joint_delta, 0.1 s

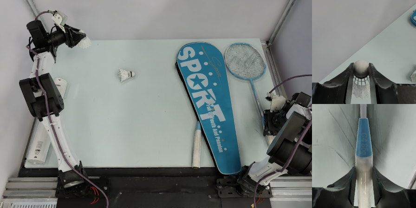R joints -36 88 45 -33 -12 -37, 222 -447 17, 32 3 -95, 5 -100 -2, 26. L joints 18 139 118 9 62 13, 633 358 201, 71 -70 -9, -70 -71 -5, 23. Camera -183 3 947, 51 2 -86, 0 -100 -2

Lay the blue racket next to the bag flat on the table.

R501475502477497502484 L500500500500500500489
